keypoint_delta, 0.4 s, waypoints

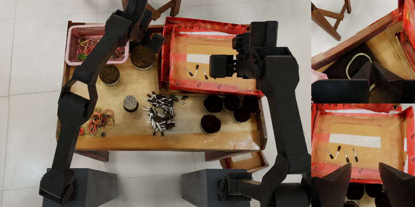R 248 675 330, -1 88 47, 100 0 1, 39. L -30 822 518, 26 86 43, 86 0 -52, 2. Camera 882, 1 95 30, 100 -2 0

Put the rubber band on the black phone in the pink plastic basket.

R500500500496500500505500500 L494481489496499503503499499
